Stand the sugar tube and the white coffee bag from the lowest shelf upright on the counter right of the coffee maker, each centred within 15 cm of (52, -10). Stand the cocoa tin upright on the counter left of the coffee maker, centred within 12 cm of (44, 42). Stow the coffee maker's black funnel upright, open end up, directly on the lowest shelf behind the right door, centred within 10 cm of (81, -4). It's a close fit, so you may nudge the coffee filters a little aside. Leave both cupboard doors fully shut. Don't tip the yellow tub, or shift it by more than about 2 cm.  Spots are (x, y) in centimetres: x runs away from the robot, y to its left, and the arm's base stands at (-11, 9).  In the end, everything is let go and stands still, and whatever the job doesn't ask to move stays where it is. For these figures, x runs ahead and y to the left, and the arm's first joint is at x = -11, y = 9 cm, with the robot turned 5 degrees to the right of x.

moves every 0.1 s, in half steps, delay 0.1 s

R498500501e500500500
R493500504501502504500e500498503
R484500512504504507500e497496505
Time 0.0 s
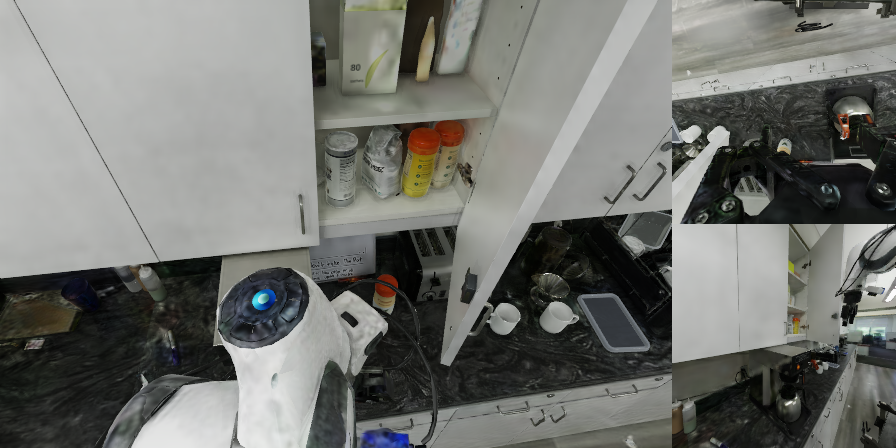C546 R504644299519597513402518506088e477576171

R472500519506506513500e495494510
R460500530509510519500e493492517
R449498539510514523500e490488522
R443496547511518528500e488484529
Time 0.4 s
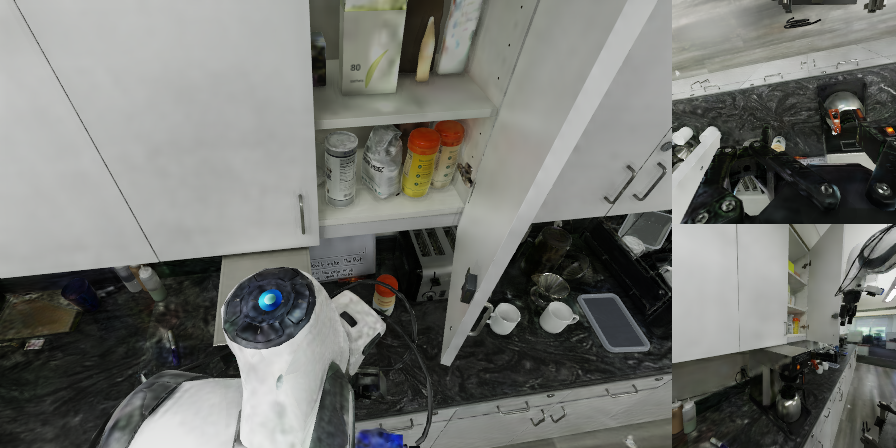C546 R499645301511598516401510509088e476576171

R438492557512522532500e485482534
R435486565513526536500e485480540
R431480573513528539500e483478544
R428474579516530542500e484476549
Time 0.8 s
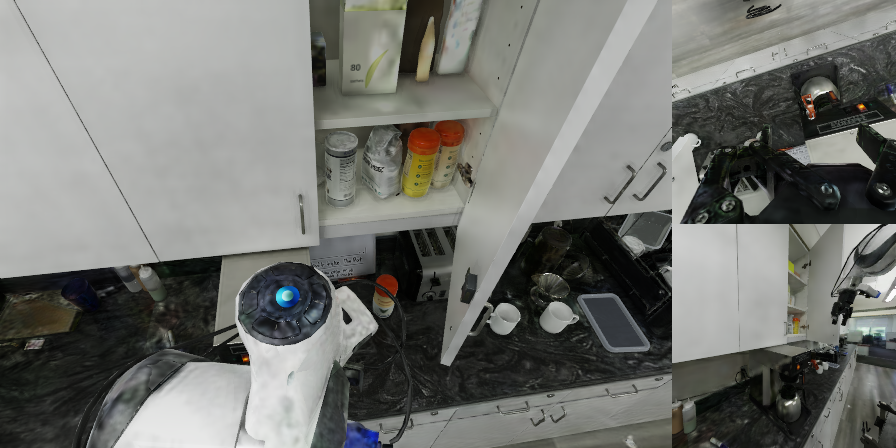C546 R490644307497598522402493517088e475574174

R426468586515534545500e484476551
R427464593514538549500e484476554
R430458599513540552500e485476558
R433454603513542555500e487476562
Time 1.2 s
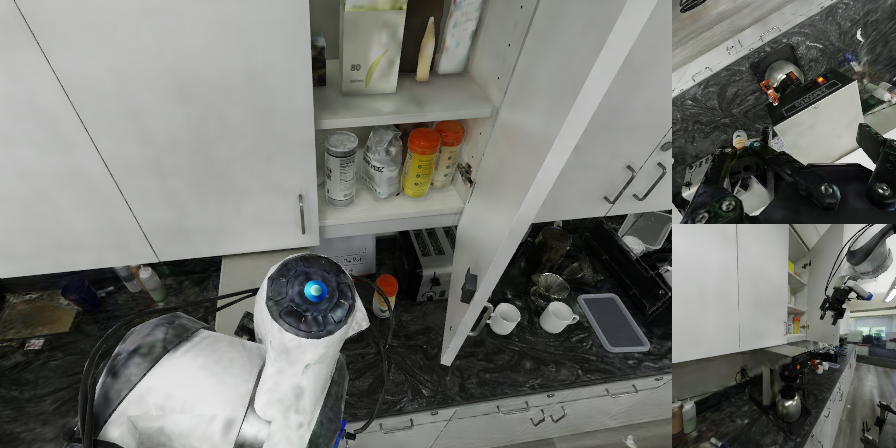C546 R478641318478592532410468531088e473572179

R440450608512546556500e489476563
R449448608510548560500e490476565
R457446612509550562500e491478566
R467444614507552563500e493480568
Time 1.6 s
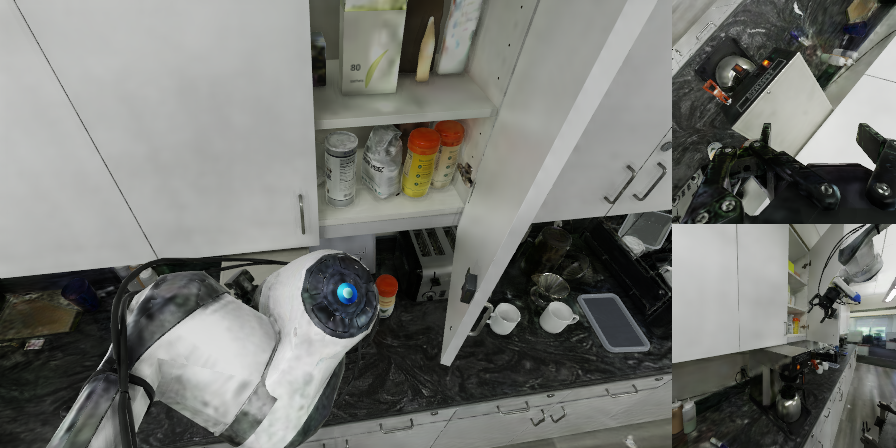C546 R468634332460580545432442545088e472569185

R477444613506554564500e494480569
R487446612504556568500e495482568
R498448610502556570500e498484568
R510454608500556569500e500484569
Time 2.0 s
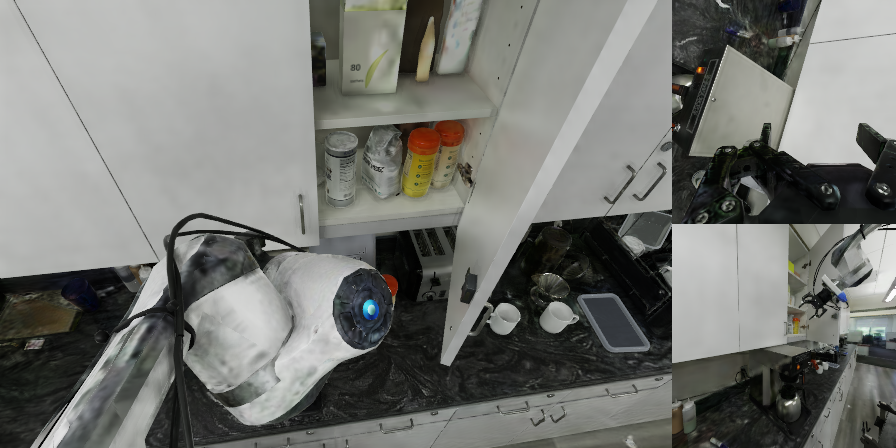C546 R464626346450562560469422555088e471567193

R520460605497558569500e501486568
R529466600495558571500e503488567
R533474593494556569500e504490565
R540482585492556570500e507492563
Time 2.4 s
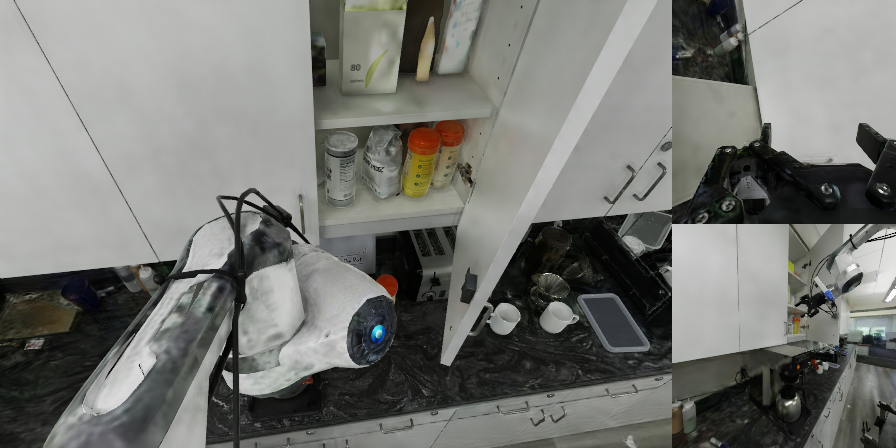C546 R466621359450545574514419558088e471565201

R546490580491556569500e509492562
R548498573490554570500e510494560
R547506566488552569500e512496559
R547514560487550567500e512496556
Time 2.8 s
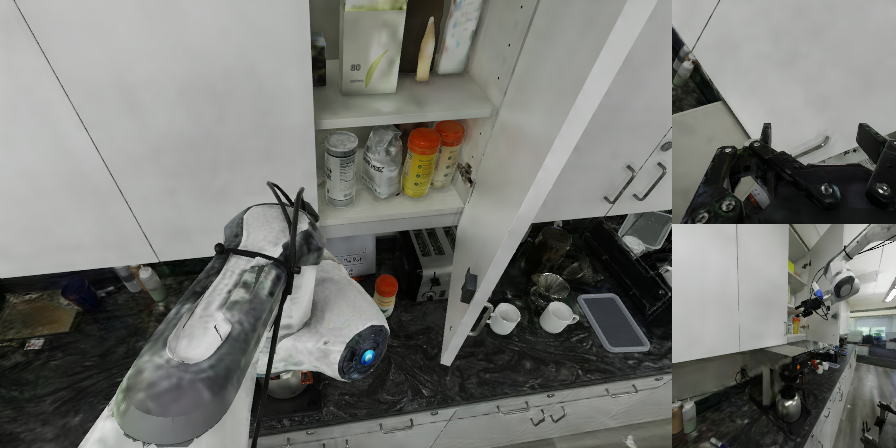C546 R472621369459532586555434551088e472564208

R546520553487548564500e513498555
R544524547487544562500e513498552
R540526540488542559500e514500549
R536528535486538554500e513500545
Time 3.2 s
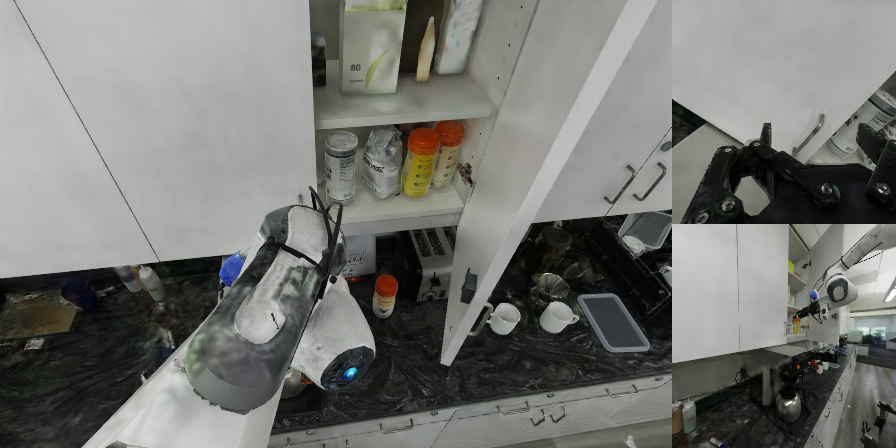C546 R478625374471526592582458538088e473564214

R531528529487536552500e513500542
R525526526487532546500e512500538
R521524521489530542500e510502533
R517520520490526538500e511502530
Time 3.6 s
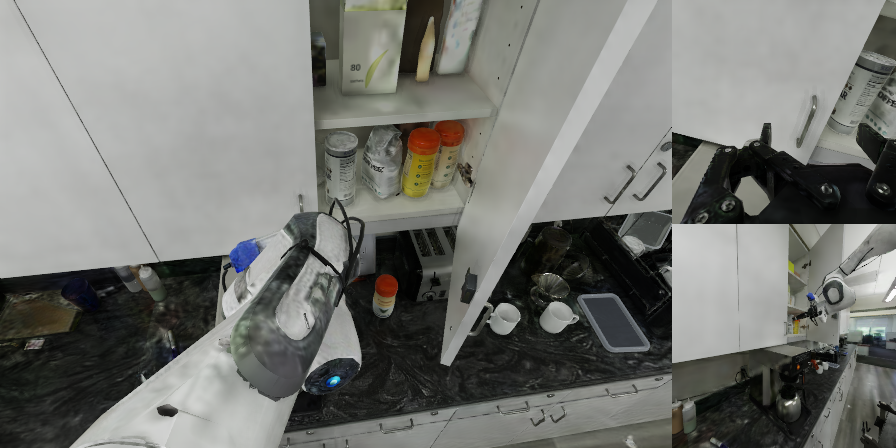C546 R482630377480526595595481525088e474564219

R516516518491522532500e510502526
R513512515493516525500e508502522
R510506515495512518500e507502518
R508500512498508513500e506500513
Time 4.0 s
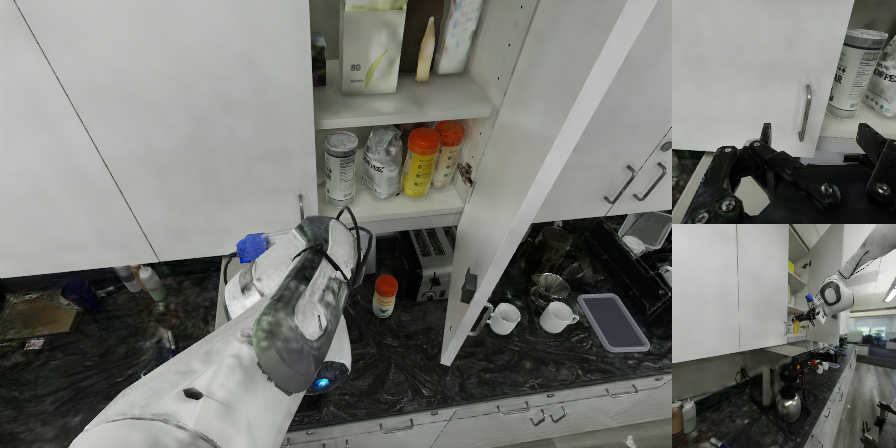C546 R483634378485527595598495517088e475564221

R506496510497506508500
R506494510498506507500
R505494509498506504500
R505494509498504504500
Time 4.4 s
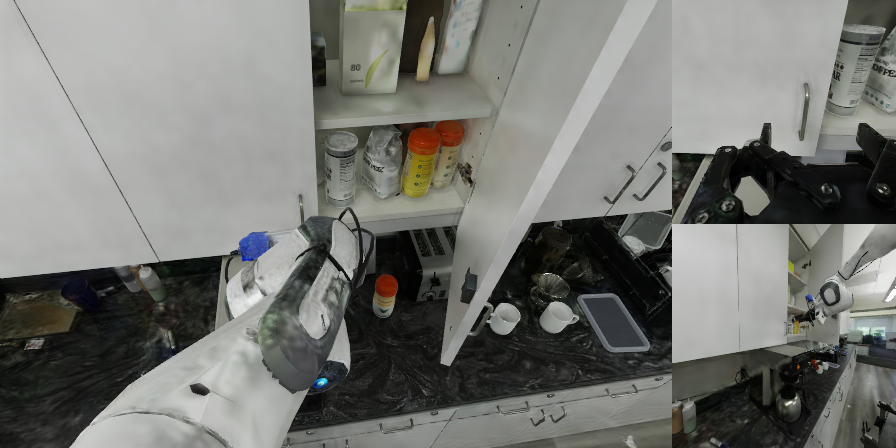C546 R484634378486527595599498515088e476564222

R504496507
R502498506
R501500504
hold
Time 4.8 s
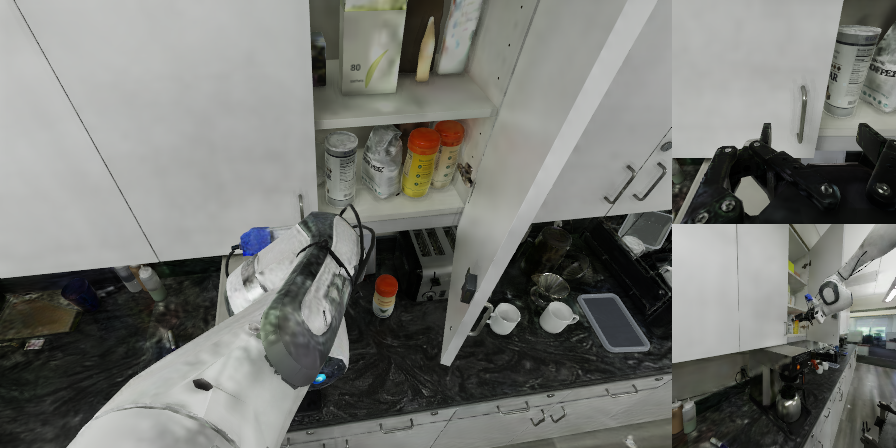C546 R484633379487527595599500514088e476564223

hold
hold
hold
hold
R498508513494500500460
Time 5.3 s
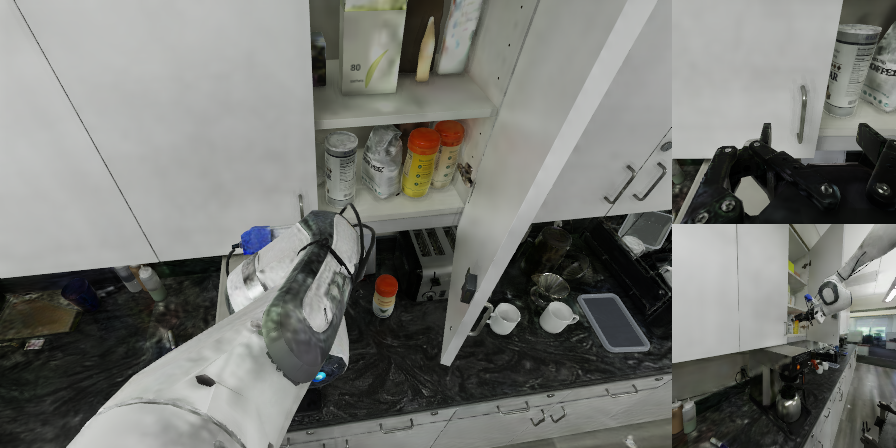C546 R484634379487528595599500514088e476564223

R494516529487500498460
R489530555479500497460
R485542577470498497466
R488540571475498498476
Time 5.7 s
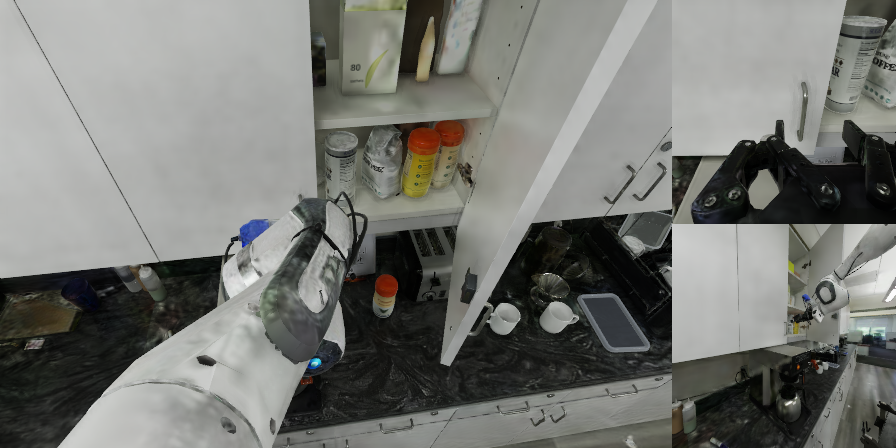C546 R483635382488534593599499513059e478565227

R488544577477498498485
R486548578480500499495
R485542571483500499500
R483536563487498501500
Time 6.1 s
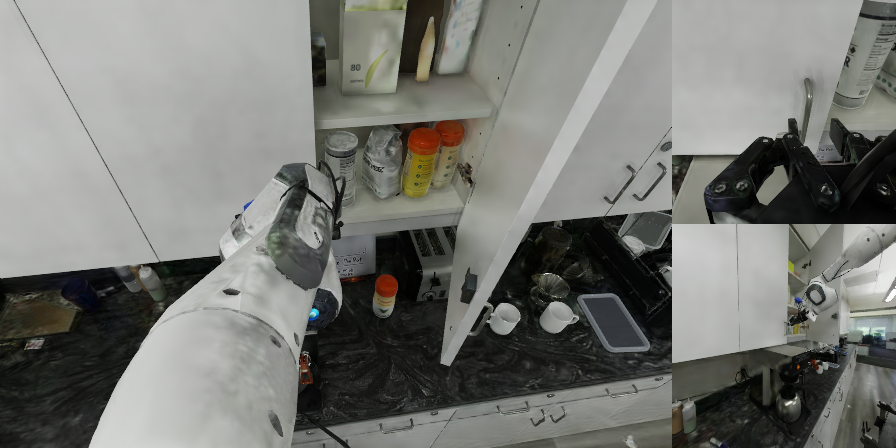C546 R483641391489545589599500513040e484567239

R486526544492498499500
R490516528
R493508514499500498460
R494502508502498499460
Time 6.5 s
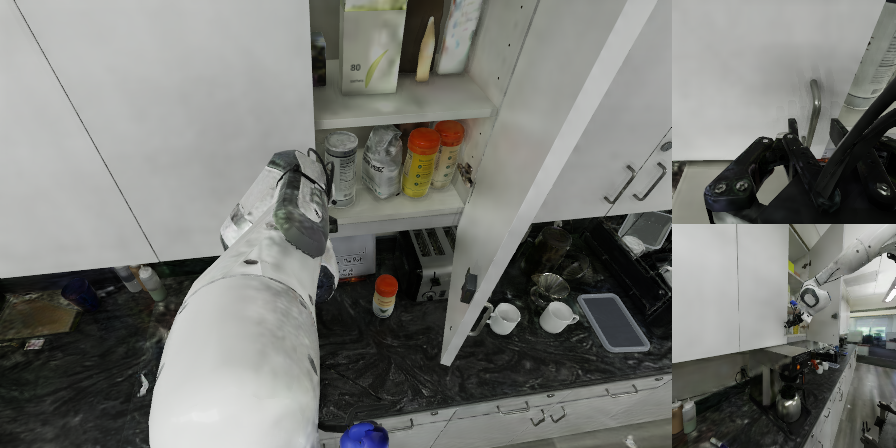C546 R482644397488549587599501513038e487571248

R493500504500498497464
R490502501500498497474
R490502501500498497484
R496502501500498497491
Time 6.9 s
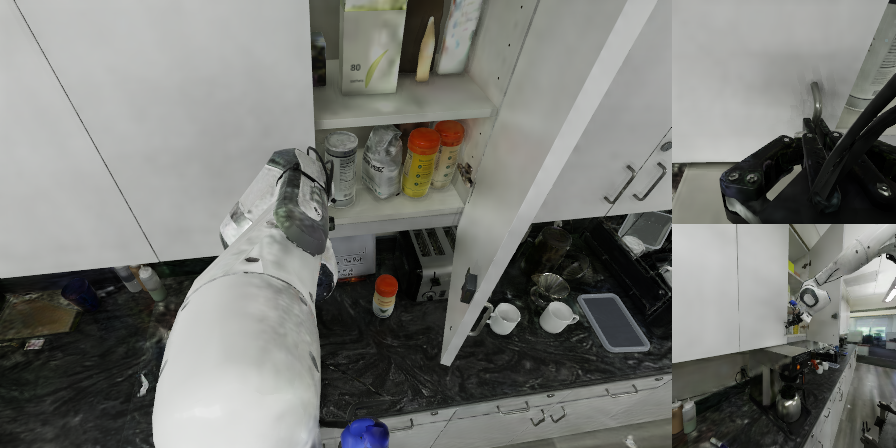C546 R481644398489549587599501513009e487571248

R496502501502498499491
R496502501502498499491
R496502501
R496502501
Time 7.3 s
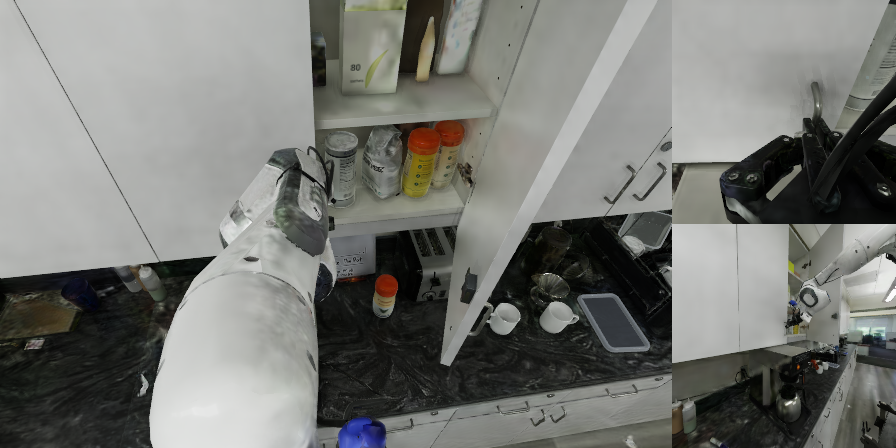C546 R481644398489549587599501512009e487571248

R496502501
R496502501
R496502477499500498491
R495504451497504500491
R493504422496508498491
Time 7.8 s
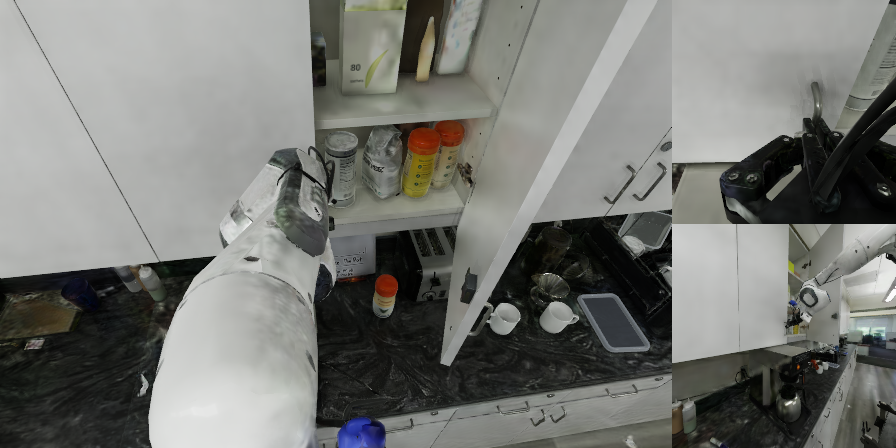C546 R481644398489549587599500512009e487571248

R490504394493510498491
R488504383493510498491
R483504374492510497491
R478504371493508498491
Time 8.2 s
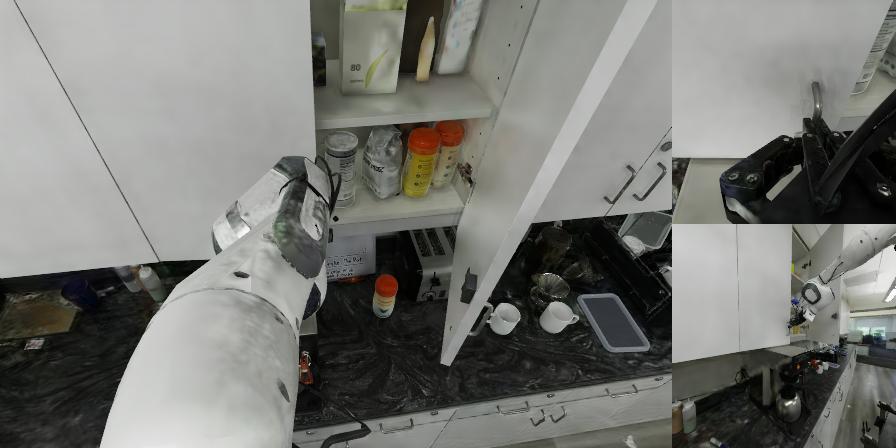C546 R482644388494551586600501506009e483568242

R474504376495508497491
R467504377495508497491
R462504377496508495491
R460504384496508495491
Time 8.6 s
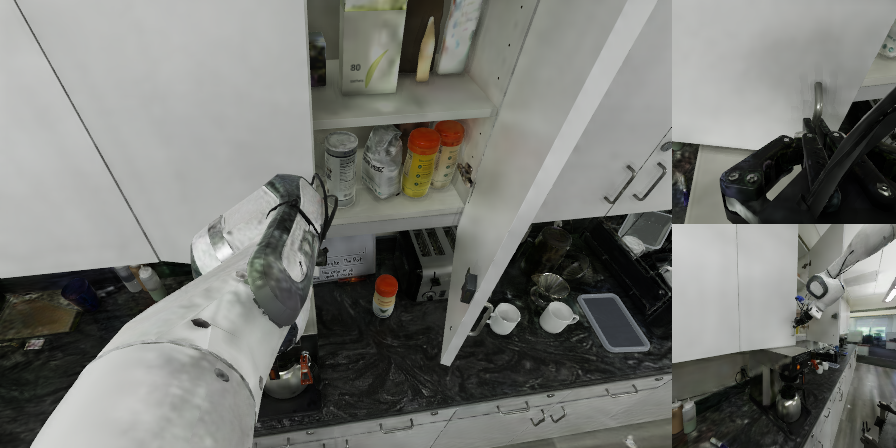C546 R480644374499555584600502499009e478565230

R454504386497508497491
R448504389497508497491
R449504396497508497491
R443504398499508498491
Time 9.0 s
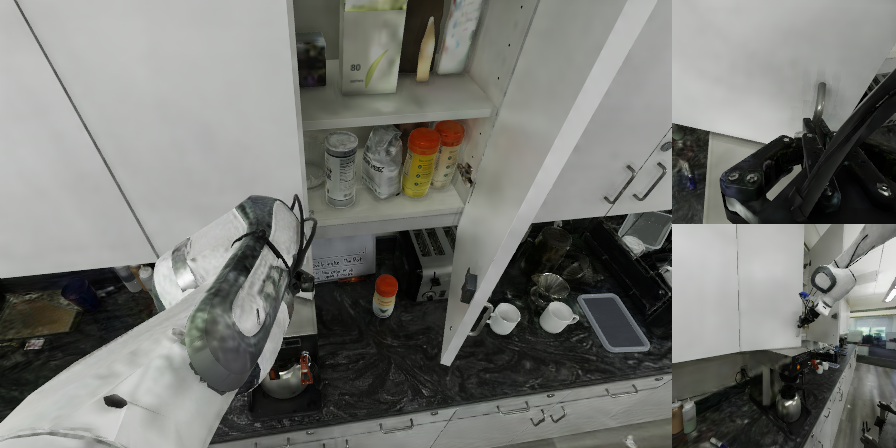C546 R475644359505558581600501494009e471564219

R437504401499510498491
R437504406500510500491
R438504416502508499491e455518418
R442504431503508500491e468516430
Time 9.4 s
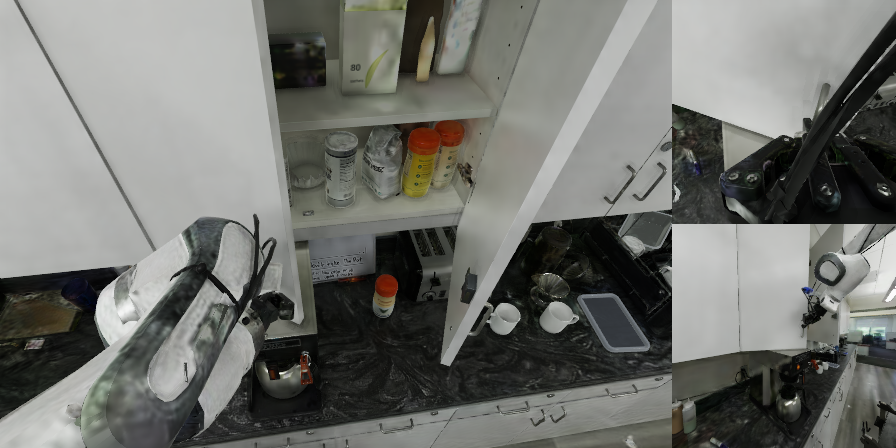C546 R468644344510562578599500487008e464566207

R447504443503506500491
R452504451
R460504463503502500491
R470504475
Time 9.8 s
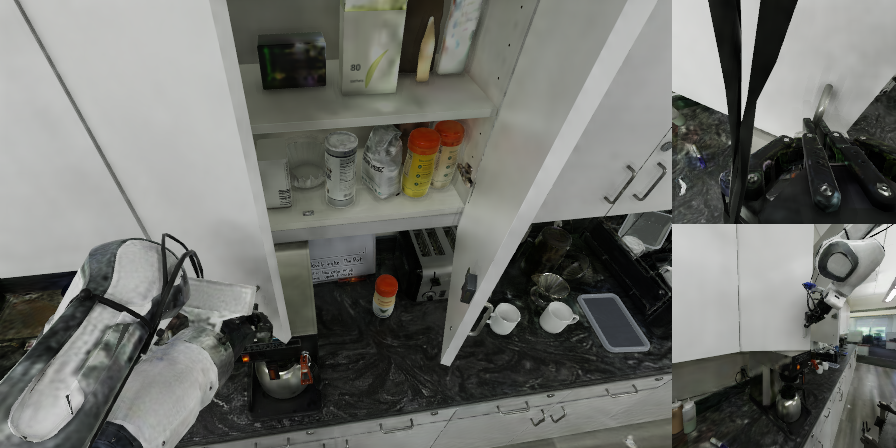C546 R463644337513562577599499483008e461567201

R476504484
R477504486
R478504484503500500491
R477504483e500504484
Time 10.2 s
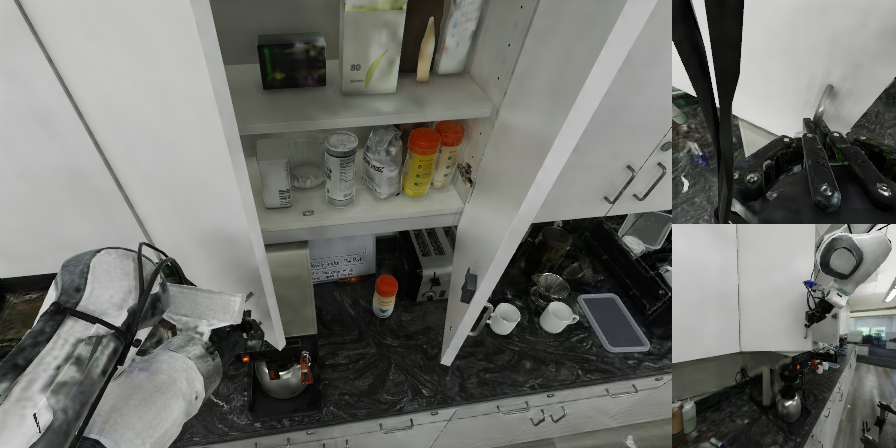C546 R461644334514563577598499482008e461568199

R476504481e501504483
R478504484
R484504490
R489504496
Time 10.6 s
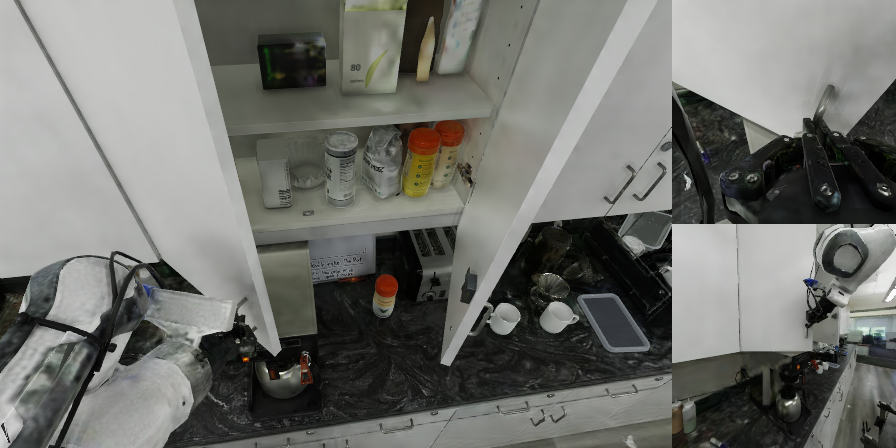C546 R458644332515563576598500481008e461568198

R493504501
R493504501
R493504501
R493504501
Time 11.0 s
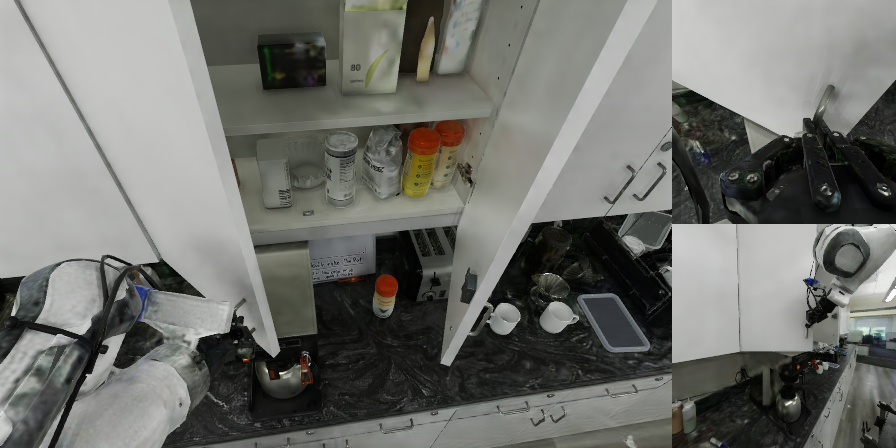C546 R458644331515563576598499481008e461568198

R494504502
R494506502
R495506504
R495506504
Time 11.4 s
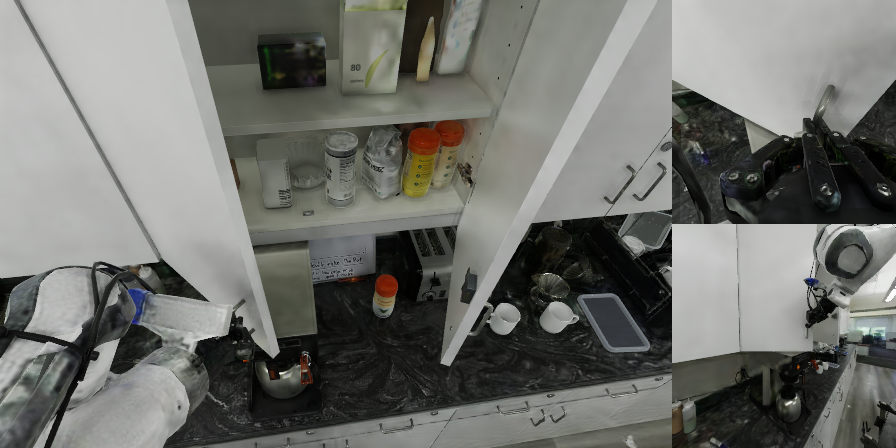C546 R458644331515561577598499482008e461568196

R495506504
R497506505
R497506505
R497506505
R497506505497500503515
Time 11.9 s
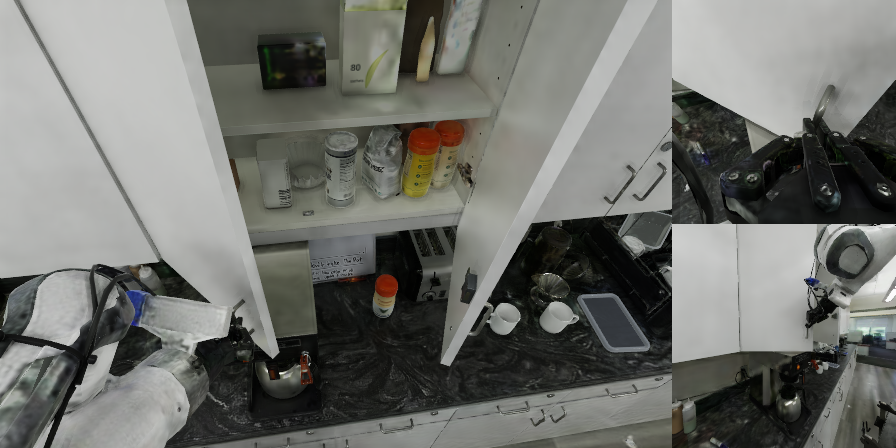C546 R458644331515561578598499482008e460568196

R497506505497500503515
R497506505497500503515
R506504500497504500506
R511502498497506500500
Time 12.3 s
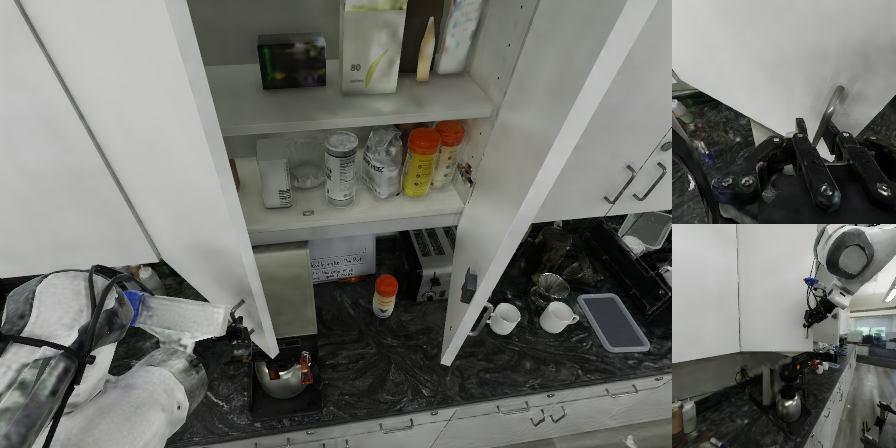C546 R456645332512561578599500484024e460568196

R513502499497506500500
R514500498497506500500
R516498500497506500500
R516496500
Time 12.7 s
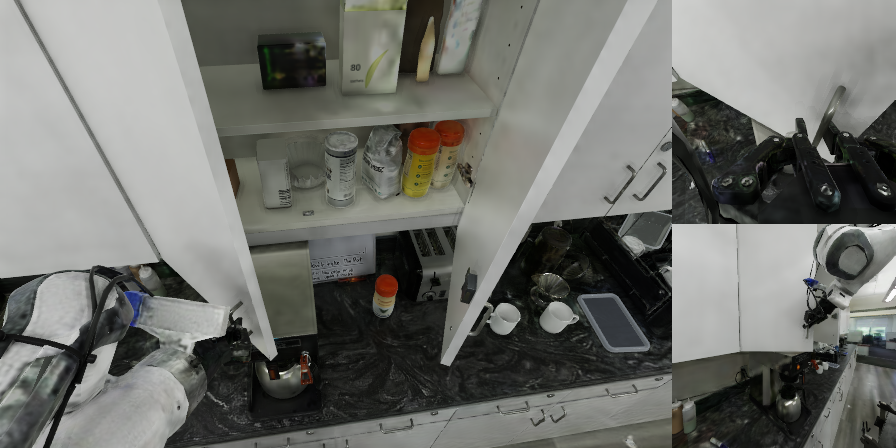C546 R455645332512562578599500484024e461568196

R513494499
R508494501
R501470486502502499500
R493446471504500499500
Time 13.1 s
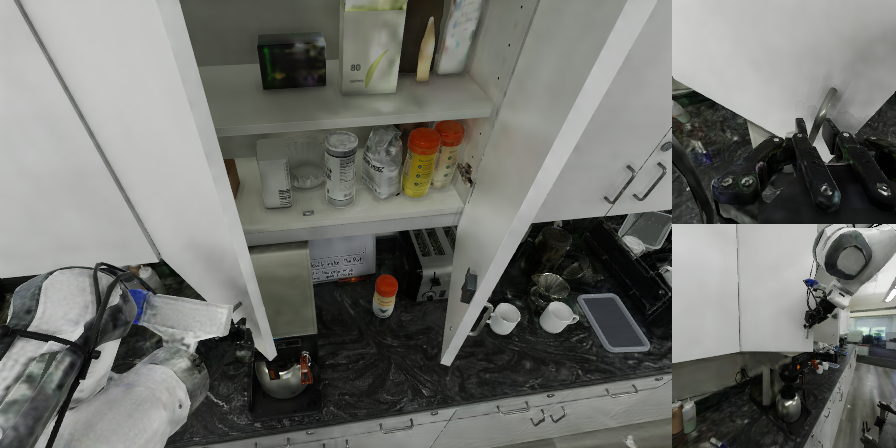C546 R457645332514562577598500482024e461568197

R500430445506498498500
R507422422507496496500
R532434419512494495500
R559450422516492494500
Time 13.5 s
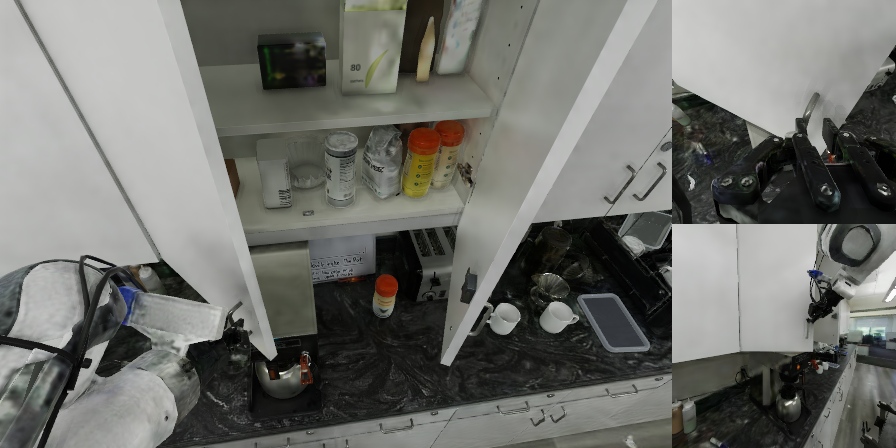C546 R458637326516561577598500479024e465568192

R577470427519490494500
R566488439516490494500
R563488448520486496500
R561482455524482497500
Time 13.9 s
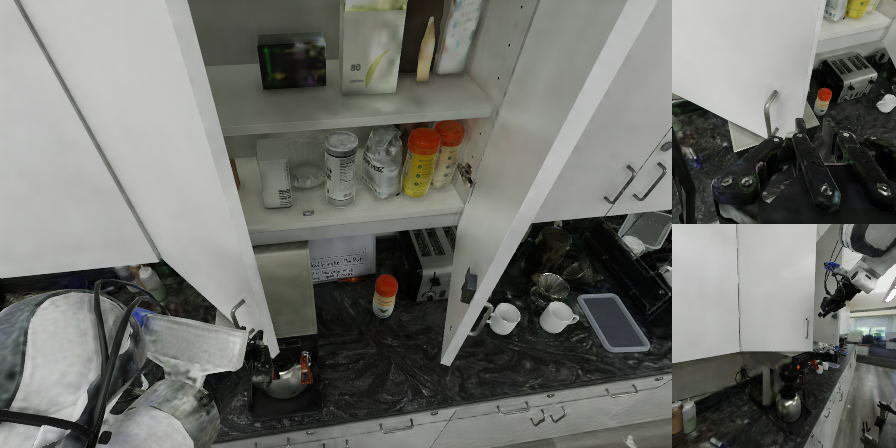C546 R470631318518557580598499479024e471572179

R570474455527480498500e577568385
R552478465523480499500e569560403
R551478482523478499500
R554480504524476497500
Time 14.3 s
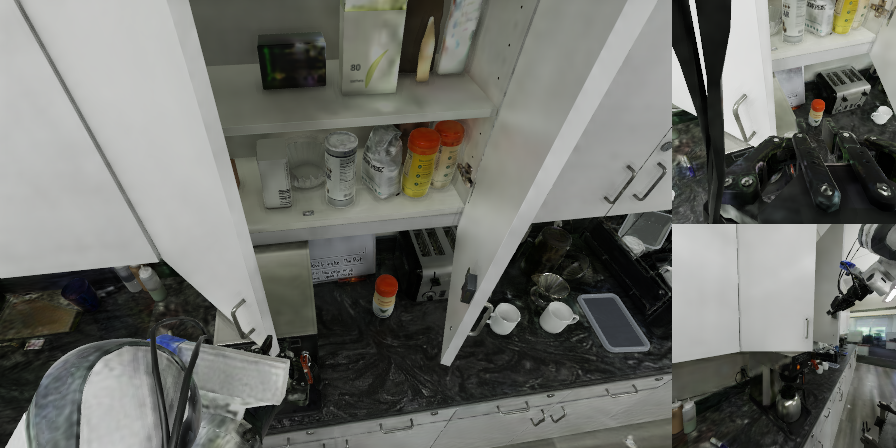C546 R481627313516550585598500482024e478578168

R560482517523476496500
R554492538519476497500
R543498555514476498500
R533504572511476498500
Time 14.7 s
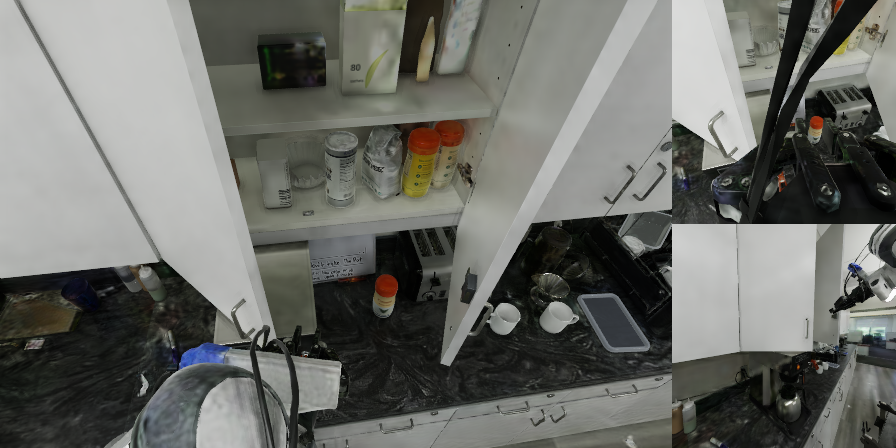C546 R492623316511541591599501488024e484581164

R520508565507480496500
R512512575505480496540
R508508586505482496540
R512504599506482495540
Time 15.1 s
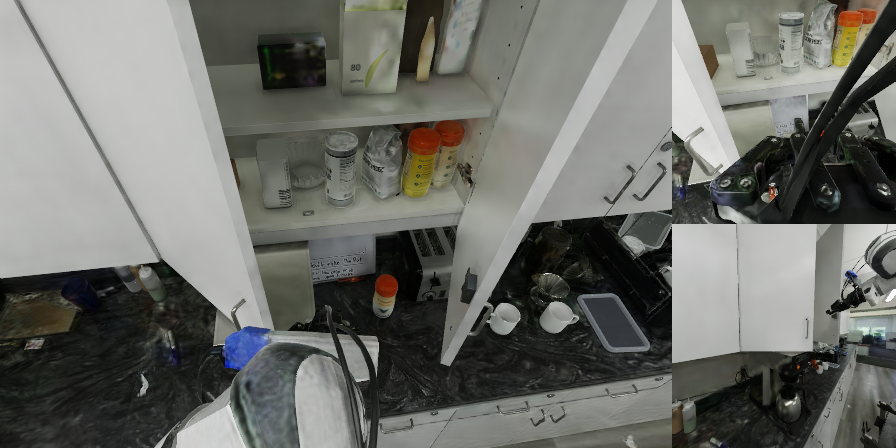C546 R498623325505537593600501494032e487577168

R511506586505484496540
R517508589505486496540
R519506595506486498532
R522502601507484496523
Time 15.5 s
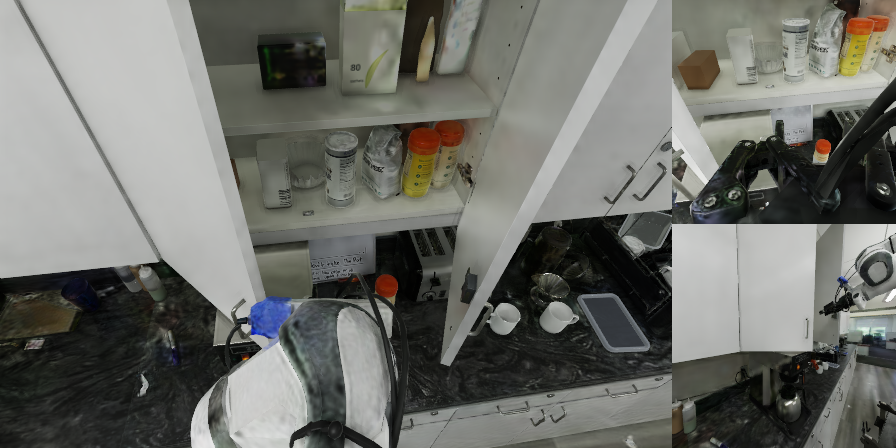C546 R502623336500535594600501499069e488572179

R518502588507486496514
R515506590507486496505
R509506596507486496500
R507504603507484496500
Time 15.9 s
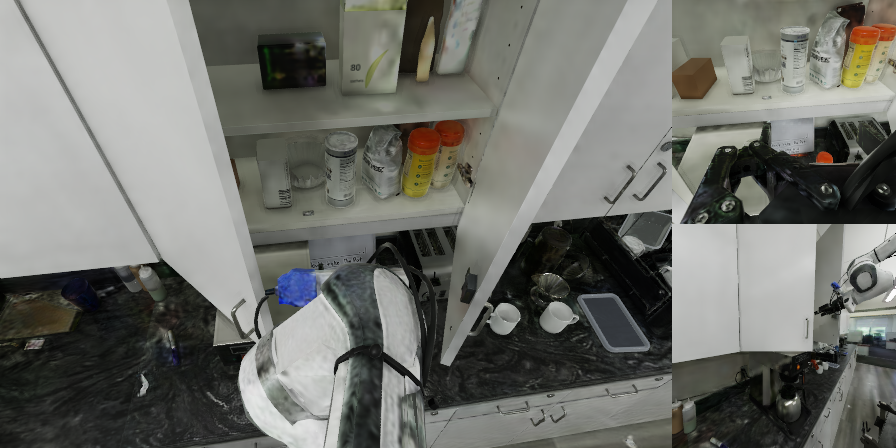C546 R506623348496532595600501503088e488567190

R505506588505486496500
R504508592505486496500
R498508598504486499500
R494506606506486500500
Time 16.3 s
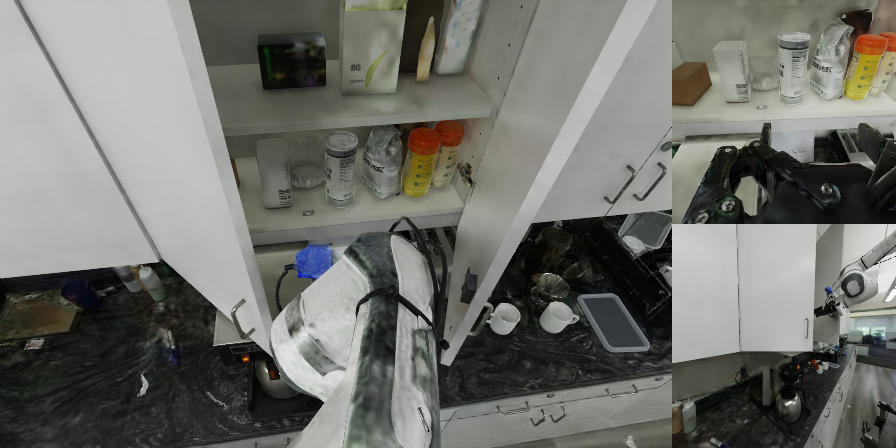C546 R510624360493531595600499507088e488564202

R491508590504486502500
R487510594504486502500
R484510597504486502500
R481508606505486503500
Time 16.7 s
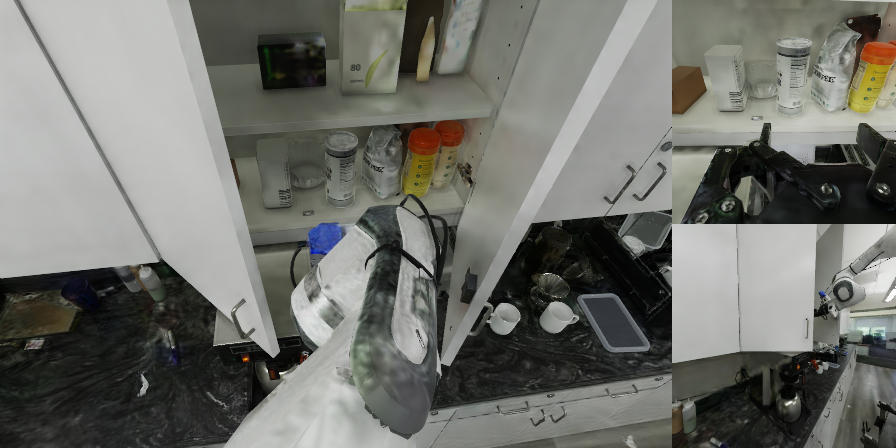C546 R512624373490529595599497511088e488564215

R481508591503488503500
R479508595503488503500
R476506598504486505500
R474504605505486503500
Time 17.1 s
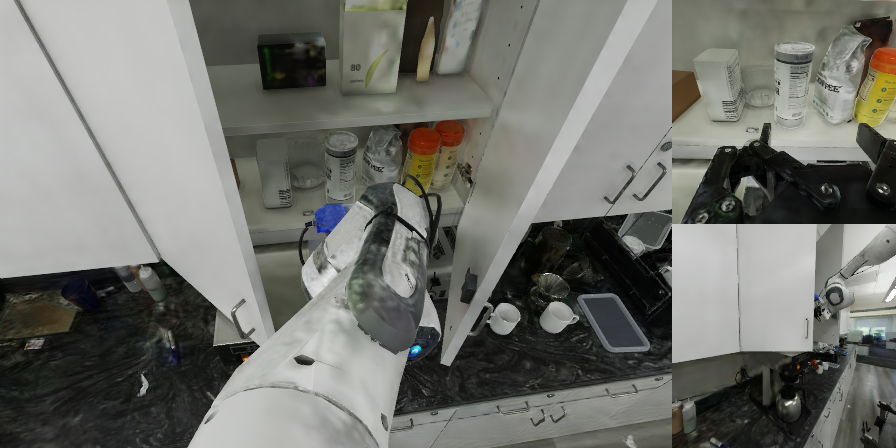C546 R512625385488528595599497514088e487565227

R477504584504488505500
R474504586503490503500
R470502587503490503500
R467498587504490505500
